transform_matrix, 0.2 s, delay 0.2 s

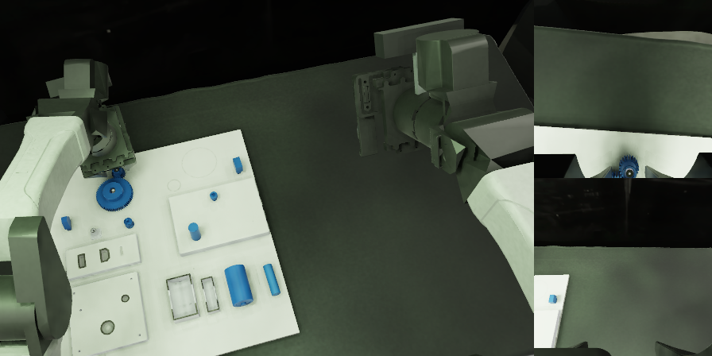R 340 -254 227, 75 0 -66, -1 -100 -1, 74. L 495 149 31, 43 3 -90, 8 -100 0, 36. Camera -2 -2 819, 46 -11 -88, -25 -97 -1
right matrix: 0.663 -0.009 0.748 0.340 -0.012 -1.000 -0.001 -0.254 0.748 -0.008 -0.664 0.227; gripper: 0.074
left matrix: 0.899 0.085 0.429 0.495 0.078 -0.996 0.034 0.149 0.431 0.003 -0.902 0.031; gripper: 0.036

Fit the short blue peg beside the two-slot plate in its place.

right matrix: 0.665 -0.009 0.747 0.340 -0.013 -1.000 -0.001 -0.254 0.747 -0.009 -0.665 0.227
left matrix: 0.886 0.066 0.459 0.474 0.068 -0.998 0.012 0.147 0.459 0.020 -0.888 0.089; gripper: 0.033
